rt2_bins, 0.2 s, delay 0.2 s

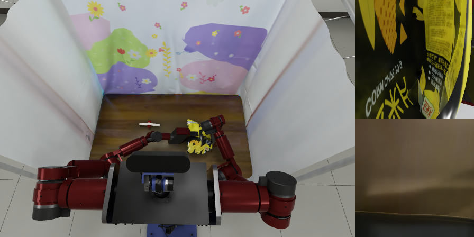R 401 -272 20, 0 0 -100, -100 -9 0, 78. L 401 -142 62, 17 -91 -38, 7 -37 93, 64. Camera -89 -49 1257, 46 1 -89, 2 -100 0

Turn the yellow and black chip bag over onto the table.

0 128 128 128 128 128 128 1 128 128 128 129 128 128 75
